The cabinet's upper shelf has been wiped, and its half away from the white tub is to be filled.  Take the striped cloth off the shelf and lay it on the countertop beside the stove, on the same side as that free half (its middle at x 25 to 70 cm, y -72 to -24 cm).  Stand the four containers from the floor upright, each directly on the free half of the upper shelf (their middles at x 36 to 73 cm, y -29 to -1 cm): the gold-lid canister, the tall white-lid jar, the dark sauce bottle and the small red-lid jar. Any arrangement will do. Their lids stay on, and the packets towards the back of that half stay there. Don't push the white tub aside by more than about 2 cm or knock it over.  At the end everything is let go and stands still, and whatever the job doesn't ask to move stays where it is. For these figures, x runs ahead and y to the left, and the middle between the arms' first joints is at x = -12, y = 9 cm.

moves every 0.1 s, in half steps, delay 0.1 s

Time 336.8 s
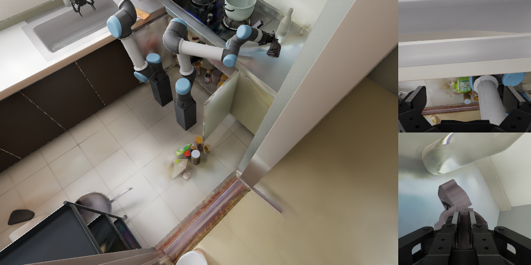C564 R624755542578552535559420486010 L307754604534589469576493564085

R412600520510500546490
R398608522511500549490
R401594521511500544490
R430566515508500530490
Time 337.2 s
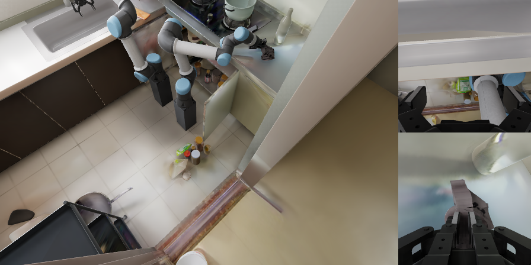C564 R607773546560570539579442482010 L307754604534589469576493564085

R464530506502500514490
R490510502
R498504499
R498504499
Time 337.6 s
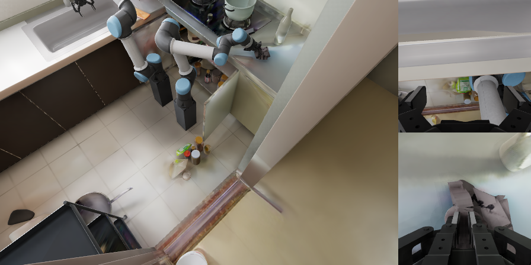C564 R603776547556573540582447481010 L307754604534589469576493564085

hold
hold
hold
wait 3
R500496500500500500535
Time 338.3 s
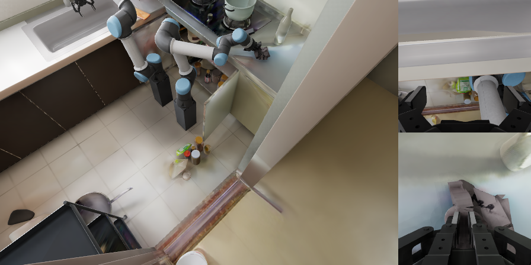C564 R603777547556573540583447481010 L307754604534589469576493564085

R500490500500500500535
R493482497500500500540
R488476492500500500540
R483470488500500500540
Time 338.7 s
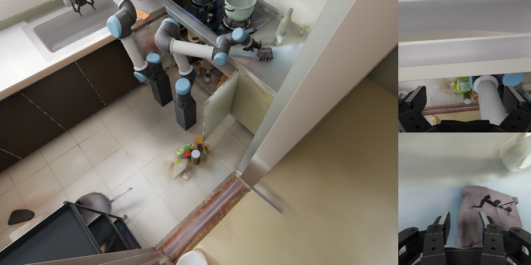C564 R602775546555573540583447481045 L307754604534589469576493564085

R484468486501500498540
R484468486501500498528
R489474491501500498516
R495482496
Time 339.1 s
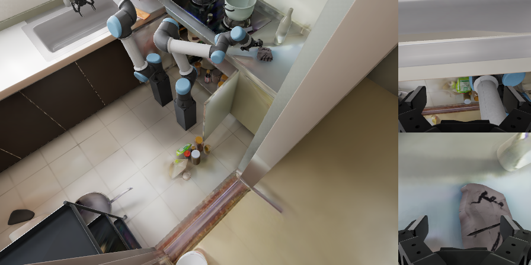C564 R599771544555573540583448481085 L307754604534589469576493564085

R498490499
R500492500
R500492500
R502494501
R502494501
R500496500
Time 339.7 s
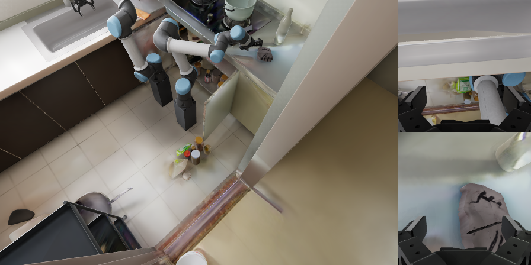C564 R599770544556573540583447481085 L307754604534589469576493564085

hold
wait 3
R502500475495504502500
R506500408488514508500
R498502317477526516500
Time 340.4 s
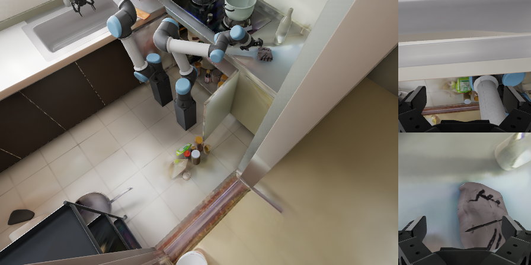C564 R599769539556575536583448480085 L307754604534589469576493564085

R473500242469536526500
R433498209467540535500
R393492216470540542500
R368490255477536542500
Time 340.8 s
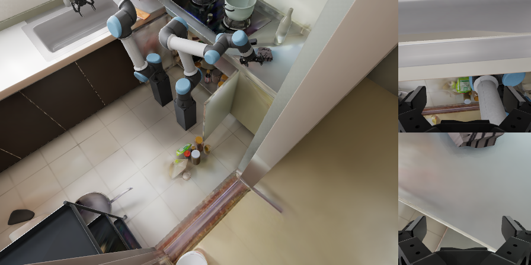C564 R589769490544589508586460469085 L307754604534589469576493564085

R370488315484528537500
R406492386491516525500
R455498449497506512500
R490502489
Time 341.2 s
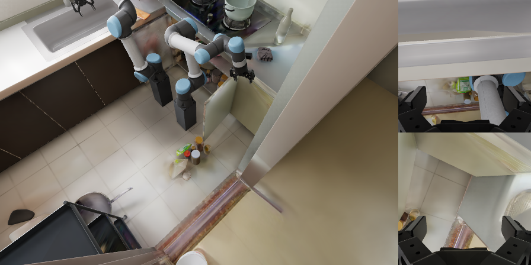C564 R571767464529596496587472460085 L307754604534589469576493564085

R500502500
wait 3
R497514488505502504500
R488550453515504511500
R472602406530508522500
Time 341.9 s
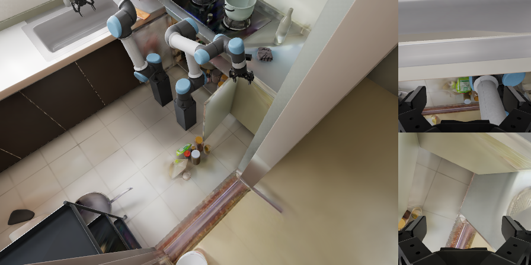C564 R570770462526597499588476458085 L307754604534589469576493564085

R445650368546512529500
R414686350562514532500
R378706347577518528500
R347714362590520518500
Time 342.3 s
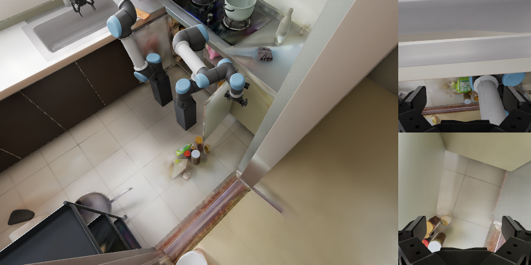C564 R556801436509594532585510449085 L307754604534589469576493564085

R322704388596524506500
R312686420599528489500
R312660449596534477500
R326634473589536467500
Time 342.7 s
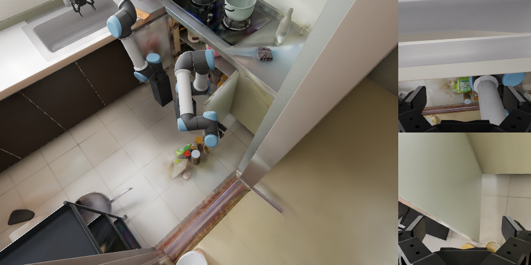C564 R523835418521558579578540451085 L307754604534589469576493564085

R347604489577536464500
R374578498562534464500
R407554502546528470500
R444532503529518480500
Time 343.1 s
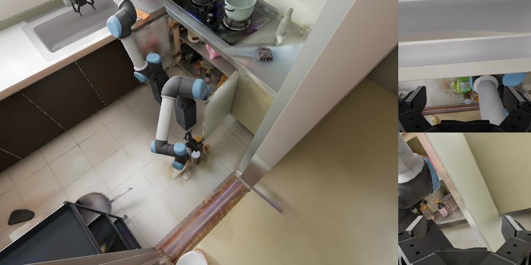C564 R498851417547514587576543452085 L307754604534589469576493564085

R477514503513508490500
R495504502
hold
hold
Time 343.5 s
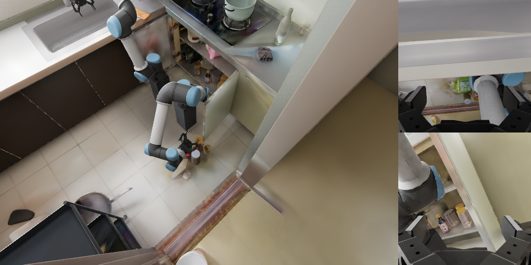C564 R495853417550508586576543452085 L307754604534589469576493564085

hold
R498512495499502497500
R493548477497506492500
R484600453493510486500
R478654436492514479500
R475696429488518473500
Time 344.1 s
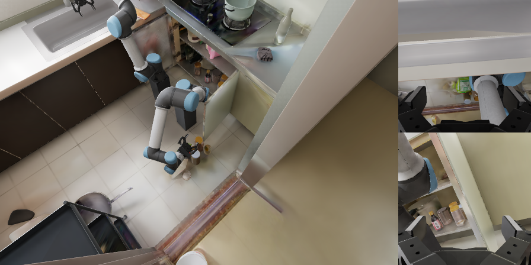C564 R493868411555506583577535446085 L307754604534589469576493564085

R476726437485520469500
R477744453483522470500
R484748473484522471500
R491736491484522473500
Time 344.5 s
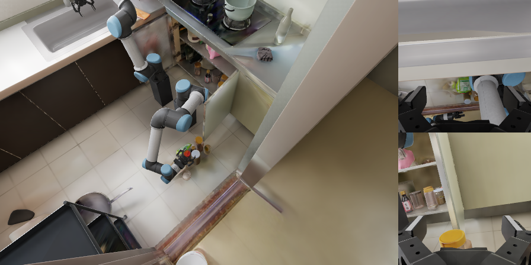C564 R489911401567503575574515434085 L307754604534589469576493564085

R498708505484518477500
R501662512488514484500
R502602510491510490500
R502546505495506496500
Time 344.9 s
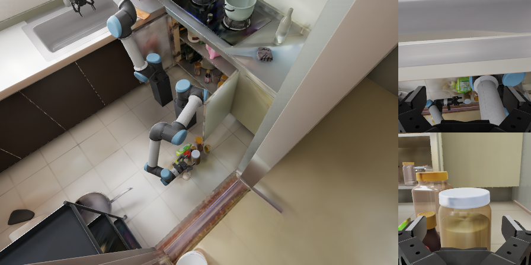C564 R489943403574500568568501426085 L307754604534589469576493564085

R500512500
hold
hold
hold
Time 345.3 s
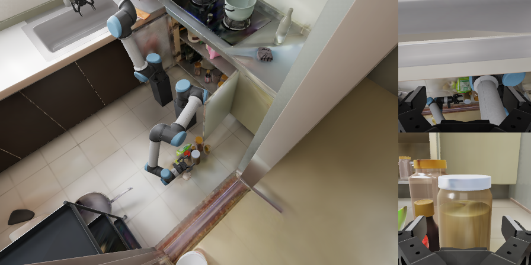C564 R489944403574500567567500426085 L307754604534589469576493564085

hold
R510500507
R520500513
R526500520
R524498520
R522498519
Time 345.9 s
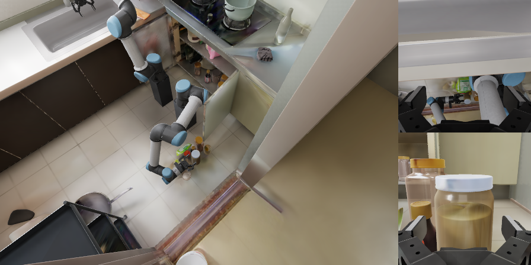C564 R493945406575500567567500425085 L307754604534589469576493564085

R521498516
R518498514
R517498512
R515496511
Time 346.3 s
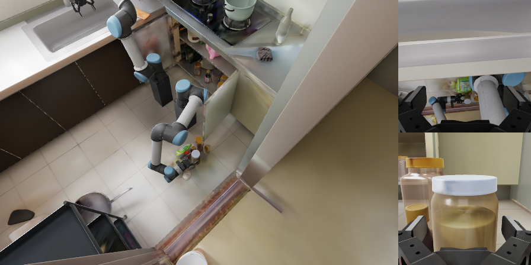C564 R496945409575500567567500425085 L307754604534589469576493564085

R515496511
R510496507
R509498504
R509498504
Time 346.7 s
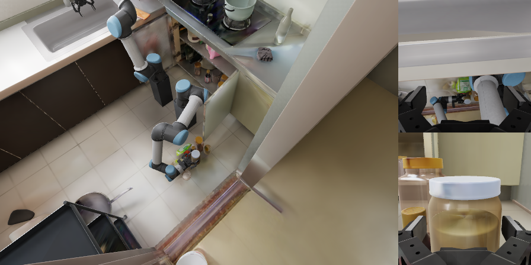C564 R498945411575500567567500425085 L307754604534589469576493564085

R510498507
R510498507
R508498506
R508496506
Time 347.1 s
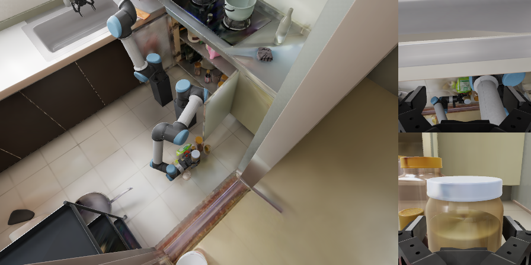C564 R499945412575500567567500425085 L307754604534589469576493564085

R507496503
R505496502
R504498500500498500460
R502498501500498500460
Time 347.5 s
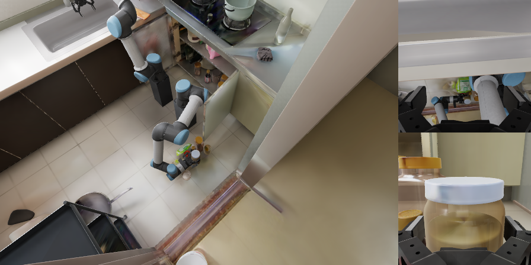C564 R500945413575500567567500425083 L307754604534589469576493564085

R501498498500498500460
R500498500500500500460
R500498500500500500460
R502498501500500500460
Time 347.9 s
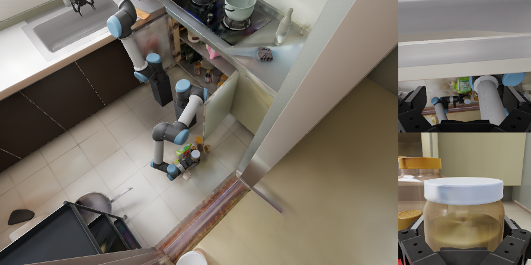C564 R500945413574500567567500426077 L307754604534589469576493564085

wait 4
R500488500
R500476500
R500480500
R500490500
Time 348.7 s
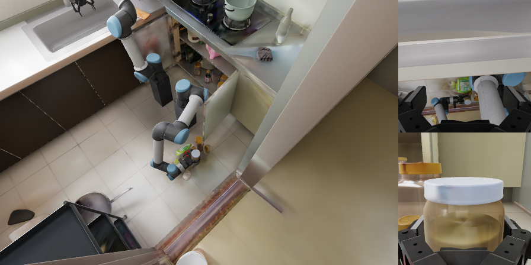C564 R500942413574500567567500426077 L307754604534589469576493564085

hold
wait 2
R498480495
R494428484501494498490
R491356472500488496490
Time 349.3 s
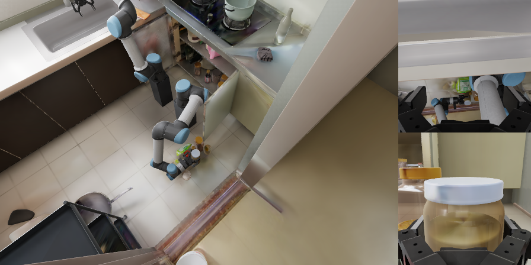C564 R500937412574500568568500426077 L307754604534589469576493564085

R492288470498484495490
R497242477498482495490
R502220495499480493490
R510222513499478493490
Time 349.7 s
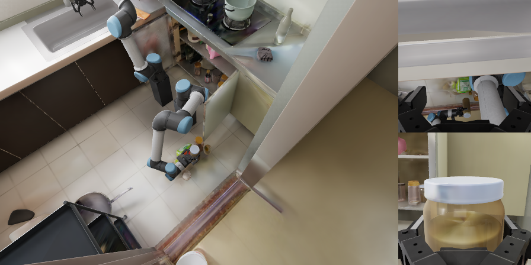C564 R499894407566498575575497434077 L307754604534589469576493564085

R513250530499480493490
R515300535500484496490
R509372528500490496490
R504444515
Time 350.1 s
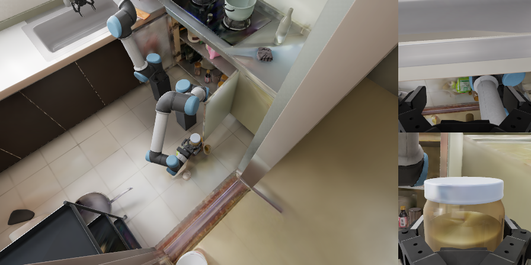C564 R501855412557496582582494443077 L307754604534589469576493564085

R500486504
hold
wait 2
R499480506501494503490
R498420525500482504490
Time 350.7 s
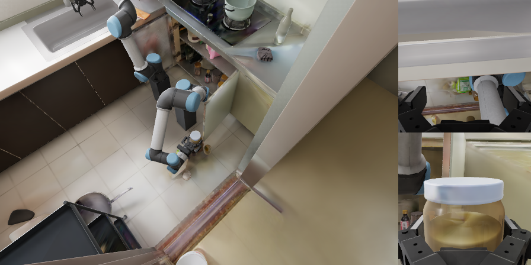C564 R501853413556496582582493443077 L307754604534589469576493564085

R496340553500464511490
R491266588496448514490
R487224621494436519490
R489316587494458513490
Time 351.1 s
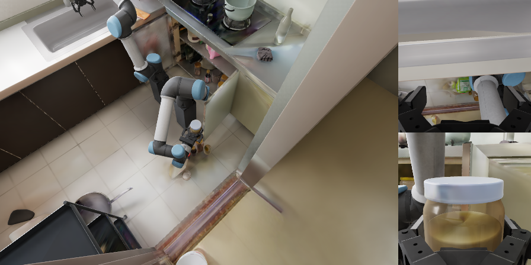C564 R500816427530500595595500470077 L307754604534589469576493564085

R486316601495456515490
R478304624495452515490
R482330610494458513490
R478362604492464512490
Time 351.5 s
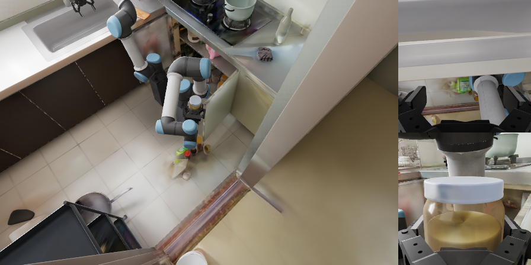C564 R497781448501505600600508499077 L307754604534589469576493564085

R476382597492468512490
R476384599493468510490
R489450543496486505490
R499488508
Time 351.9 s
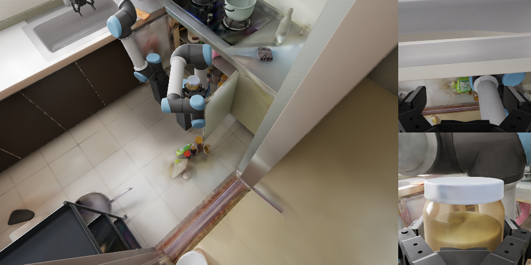C564 R493764463485508599598514514077 L307754604534589469576493564085

hold
hold
hold
R508502506
R529506528501496498490
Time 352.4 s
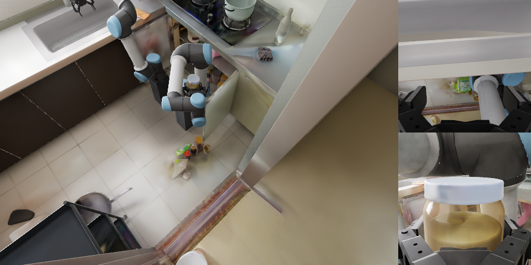C564 R494764463485508598598514514077 L307754604534589469576493564085

R556512560500492496490
R581518598501488492490
R594524634502484490490
R593532669503480488490
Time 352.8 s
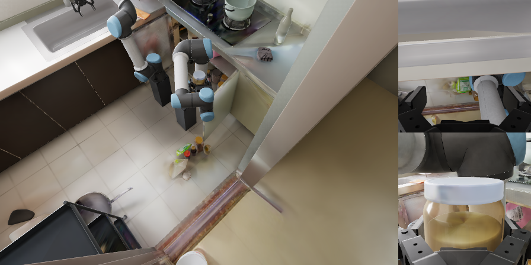C564 R507767478479508597597510521077 L307754604534589469576493564085

R580542698501478487490
R558552719501476487490
R530560732504476486490
R495568737504474486490
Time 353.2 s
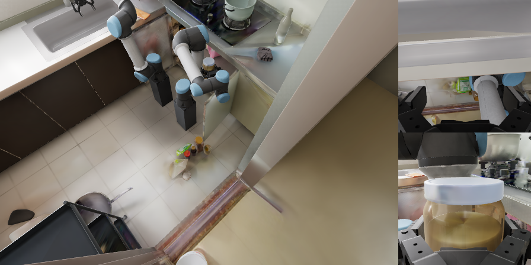C564 R518776517465509593594502535077 L307754604534589469576493564085

R461574730507474485490
R431578712506474487490
R412578688506476487490
R399576658505478489490
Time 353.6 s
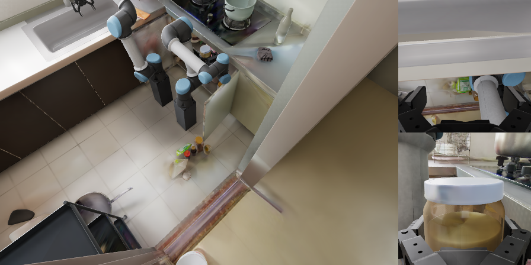C564 R508789556451509587586493550077 L307754604534589469576493564085

R397570627507482490490
R407562596506484492490
R426548568505488494490
R452530540502492496490
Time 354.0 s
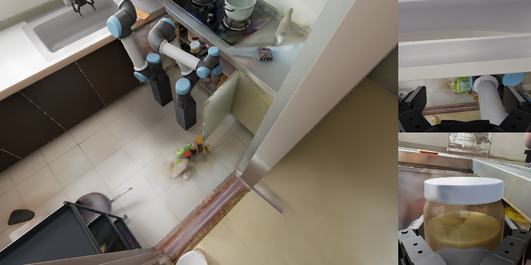C564 R491801576442510581580486559077 L307754604534589469576493564085

R477514516
R494504504
hold
hold
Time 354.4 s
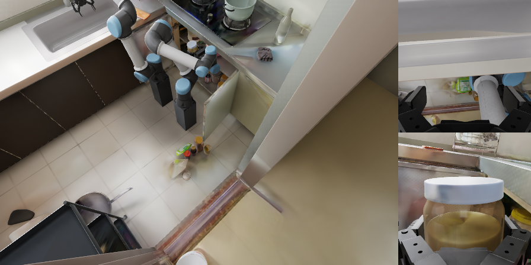C564 R488802578441510580579486560077 L307754604534589469576493564085

hold
R507512508499506502490
R524536524497518503490
R550568544495534506490
R572594560492548507490
R589608566493558510490
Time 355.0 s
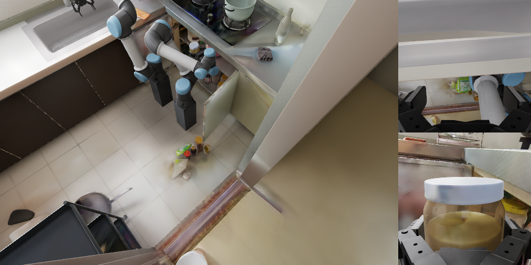C564 R496813585456511589589490545077 L307754604534589469576493564085

R593608561495562511490
R592600550501562513490
R580586536503556512490
R564566524504546511490
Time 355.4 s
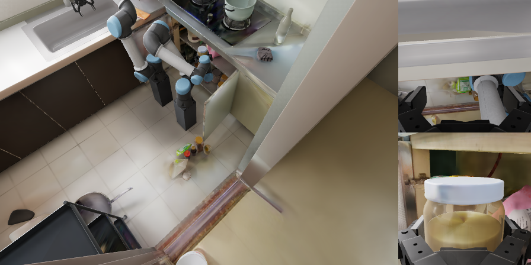C564 R512831595493510599600497508077 L307754604534589469576493564085

R540540513504528506490
R517516506501512503490
R504504502
hold
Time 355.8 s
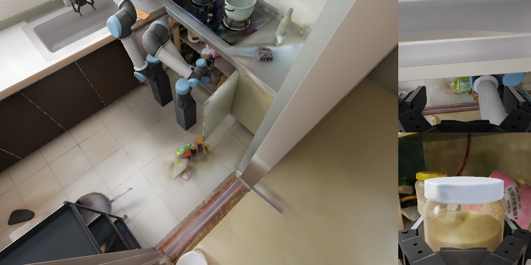C564 R517836596505509600600500495077 L307754604534589469576493564085

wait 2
R504500500502502501490
R515496500503506499490
R532490501505512498490
R550484500508518497490
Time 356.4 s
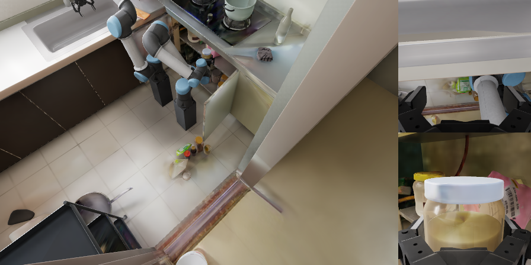C564 R520836596508507599600500492077 L307754604534589469576493564085

R569480498508524497490
R583478495508528497490
R594476491508532497490
R602478487510536498490
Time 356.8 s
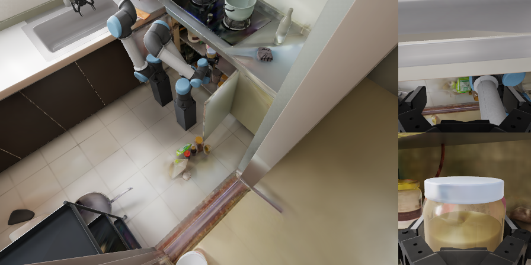C564 R534832596525502597597499475077 L307754604534589469576493564085

R611482482510538498490
R615488477507540499490
R615494473504542500490
R613500467503544499490
